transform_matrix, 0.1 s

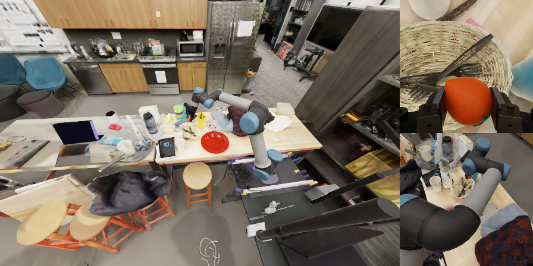R 609 -471 155, 34 9 -93, 52 -84 11, 37. Camera 662 436 980, -11 -65 -75, -99 16 0
matrix: 0.779 0.525 0.344 0.609 0.529 -0.844 0.088 -0.471 0.336 0.113 -0.935 0.155; gripper: 0.037

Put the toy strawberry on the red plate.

matrix: 0.778 0.526 0.343 0.562 0.530 -0.843 0.089 -0.439 0.336 0.113 -0.935 0.149; gripper: 0.000
